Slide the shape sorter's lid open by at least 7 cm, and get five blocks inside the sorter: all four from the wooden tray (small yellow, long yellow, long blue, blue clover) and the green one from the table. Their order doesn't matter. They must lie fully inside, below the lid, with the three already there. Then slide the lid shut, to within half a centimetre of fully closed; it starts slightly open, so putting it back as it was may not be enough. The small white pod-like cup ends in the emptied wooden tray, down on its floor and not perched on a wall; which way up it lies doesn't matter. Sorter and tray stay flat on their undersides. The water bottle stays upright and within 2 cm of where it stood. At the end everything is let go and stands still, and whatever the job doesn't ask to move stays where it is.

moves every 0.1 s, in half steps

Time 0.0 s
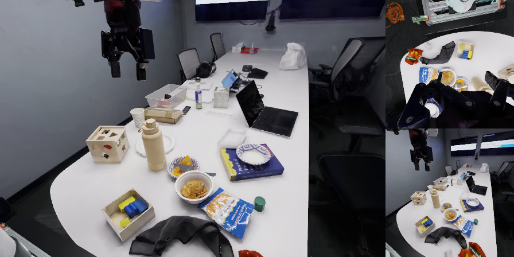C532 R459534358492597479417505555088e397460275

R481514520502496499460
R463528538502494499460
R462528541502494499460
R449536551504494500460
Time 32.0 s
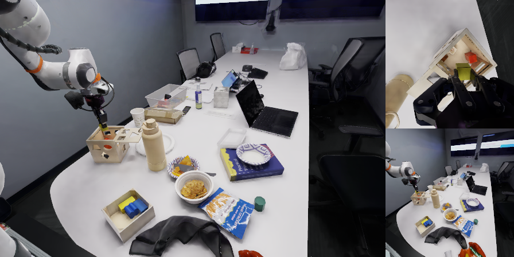C532 R385614446496600504433494574029e397484345

R485616534496504497490
R487620528
R490594525
R490588520
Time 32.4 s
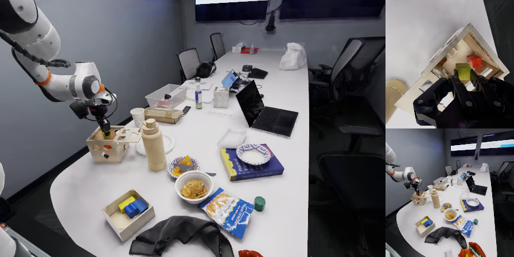C532 R384627448496600503433495574029e396491351

R490578520
R491576518
R490564516
R491560513
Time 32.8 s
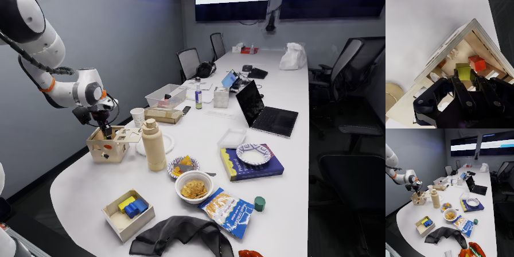C532 R384633449496600503433495574029e396496354

R491556513
R492554511
R492552511
R491550509
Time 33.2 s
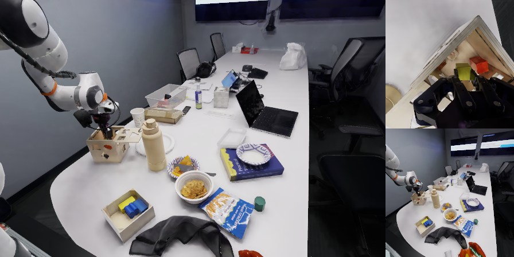C532 R384637449496600503433495574029e395498356

R493548508
R492548506
R492548506
R492544506
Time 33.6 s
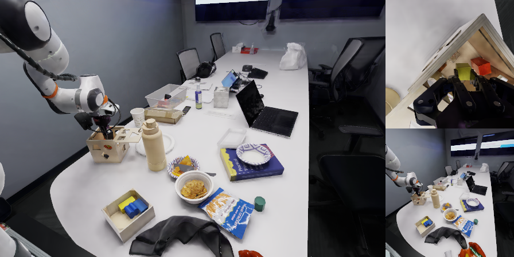C532 R384640449496600503433495574029e395499357

R493538508
R493534508
R493530508
R493528508
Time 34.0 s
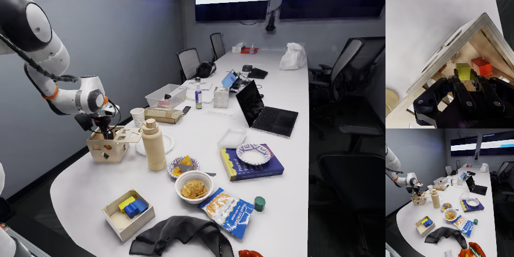C532 R384641449496600503433495574029e395500357

R493530508
R493528508
R495522504
R498512505
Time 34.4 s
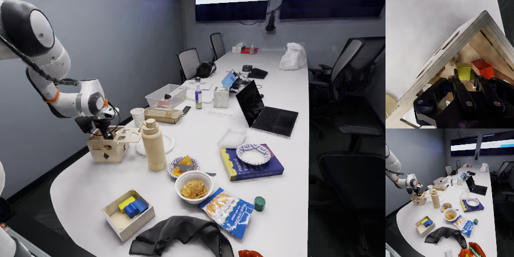C532 R383644449497600503435495576029e395503358

hold
R504494503
R504492498
R505494496
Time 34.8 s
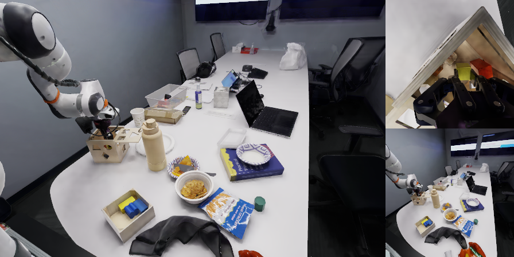C532 R383645450497600504435495576029e394504359

R504494494
R504496494
R504496494
R504496494
R501496493
R501496493
R501496493
R501496493497500499514
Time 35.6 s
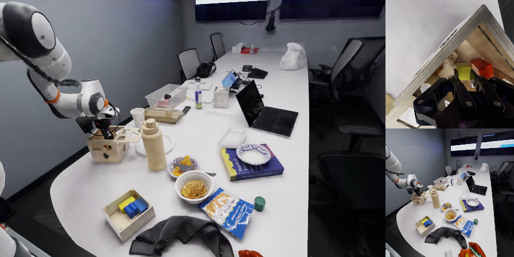C532 R383644450497600504435495576029e394504359

R499496494
R500498496
R500498496498500501496
R501500497500500500489
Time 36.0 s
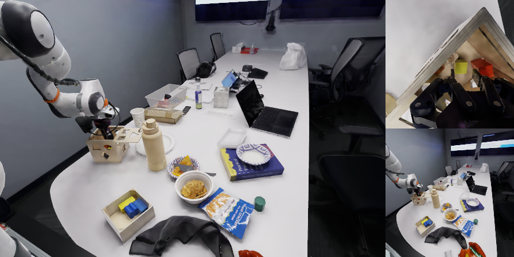C532 R383644450497600503435496576038e394503359

R499500498500500500490
hold
hold
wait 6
R501472493497500499500
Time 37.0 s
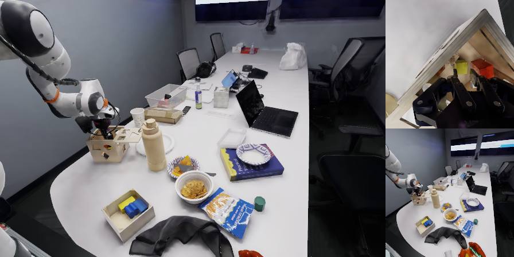C532 R383644449497600503435496576032e394502358

R504442485496500500500
R505398482
R505362482
R519350460
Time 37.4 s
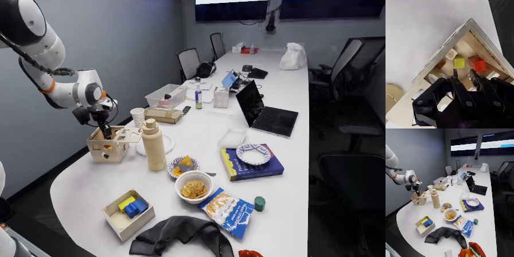C532 R384631449497600502435497576032e395495354

R531354439497498499500
R543400413497498499521
R549446399497496499521
R553480393497494499518
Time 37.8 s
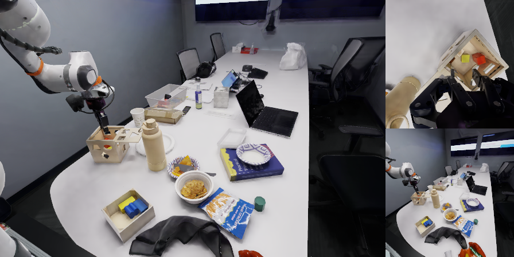C532 R389615439498600500436499577048e397482343

R541498418497492499510
R542504426502492499500
R542504431504490500500
R548504424504490500500
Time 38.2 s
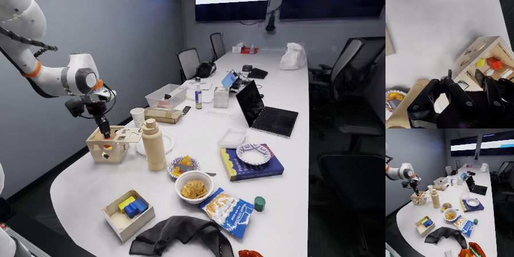C532 R395616427499600498435501576053e399476337

R540500441504490500500
R541496438504492500500
R542494435504490500500
R547496427504490500500
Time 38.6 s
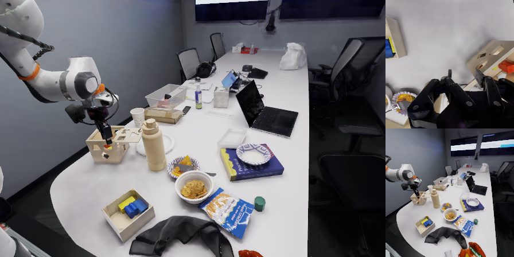C532 R401617416499600497434502575053e401473332

R539496443506490499500
R542496440506492499500
R543496437506492499500
R549498427506490499500
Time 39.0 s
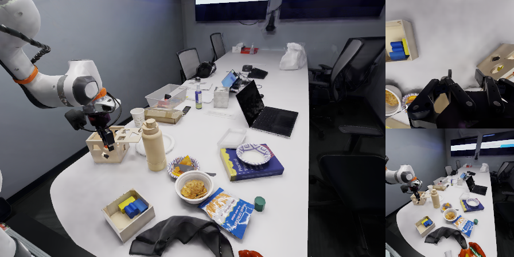C532 R406618406500600497433503574053e403469326

R542496444506490499500
R543494442506490499500
R545494441505490497500
R549494432505490497500
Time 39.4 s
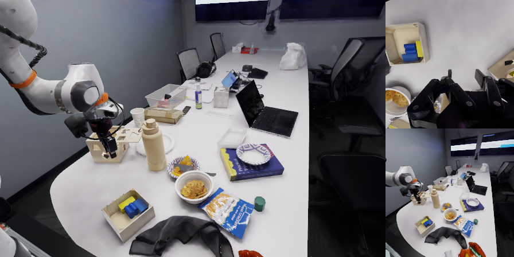C532 R412619395501600496432504573053e404466321

R541494447506492499500
R544494443506492499500
R545494441506492499500
R552494433505490497500
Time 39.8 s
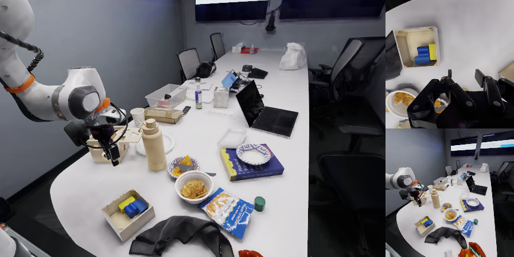C532 R418619385501600495431504573053e406464316

R544492448506490499500
R546492447508490498500
R547492444508492498500
R553494435507492497500
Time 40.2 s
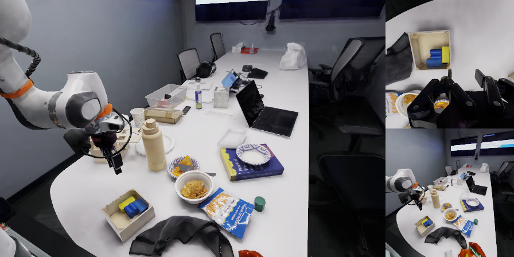C532 R424620375502600495430505572053e408463311

R545494450505492497500
R545506450508492498500
R545516450509490500500
R550530443509490500500
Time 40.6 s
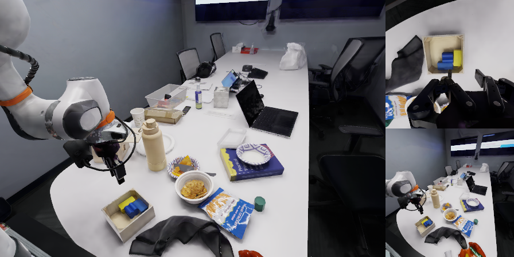C532 R429622365502600496430504571053e409462307

R542524458506492499500
R534542475506492499500
R528554493507492501500
R524564499505494502500
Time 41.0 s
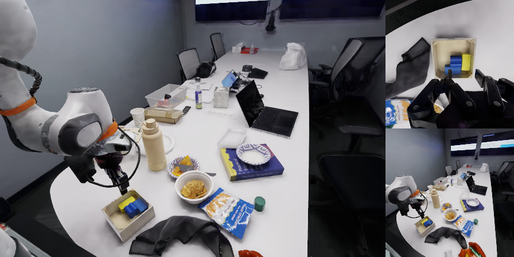C532 R432627358501600498429502570053e412463310

R523568502505494502500
R520562506504494503500
R519544513504496500500
R518538520
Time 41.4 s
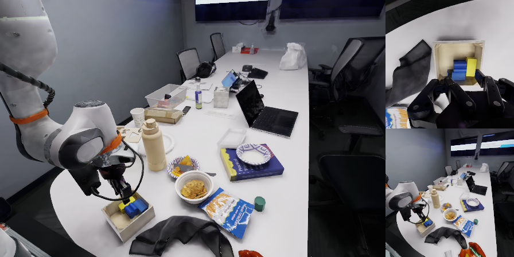C532 R433634355500600498428502570053e416467319

R515532526504496500500
R512530525504496500500
R514530524504496500500
R516530524506496499500
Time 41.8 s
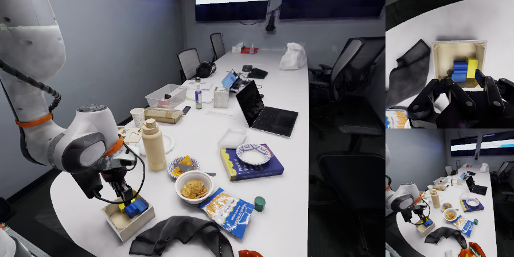C532 R433637356500600498428501569053e418469323

R515530522506496499500
R513528523
R513522523
R513516523
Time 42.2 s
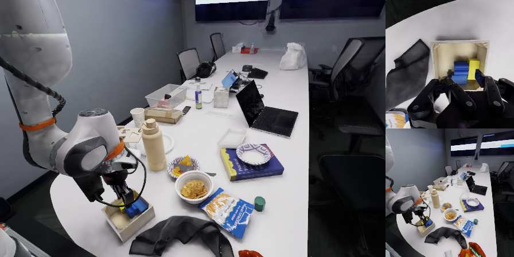C532 R433640355500600498428501569053e419471326

R513512523
R513510523
R513508523
R511508523
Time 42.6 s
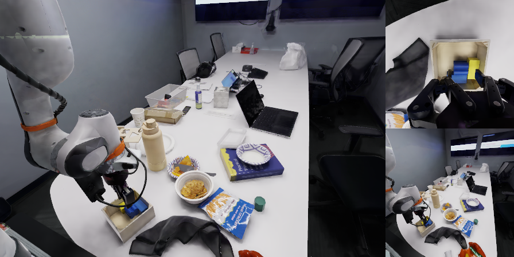C532 R434640356500600499427501569053e420472327

R511508519
R508506512
R503504505
hold
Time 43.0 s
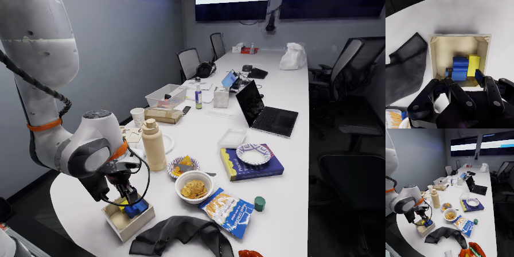C532 R435641358500600500427500568053e421473329

hold
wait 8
R499512498500504500500
R501526497
R501528497498506501500
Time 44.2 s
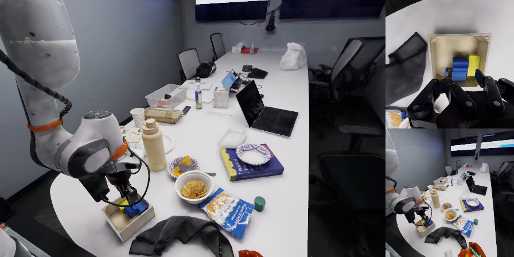C532 R435642358500600500427500569053e422474330

R498536496
R500540500
R500534504
R500534504
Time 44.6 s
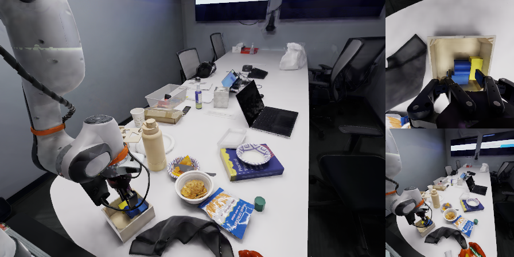C532 R435645357500600500428500569053e423477333

R501534506
R501534506
R501534506
R500534504
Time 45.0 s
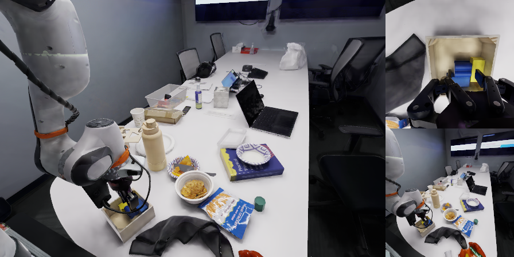C532 R435648358500600500428500569053e424479336

R500534504
R500530504
R498524505
R498518505
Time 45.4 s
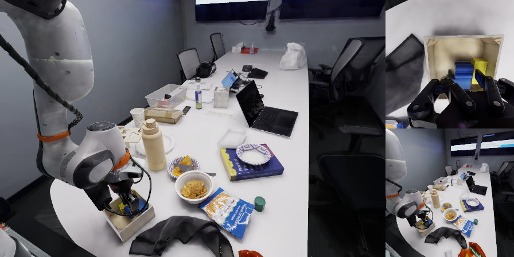C532 R435650357500600499428500569053e425482338

R498514505
R498512505
R498512505
R499510503
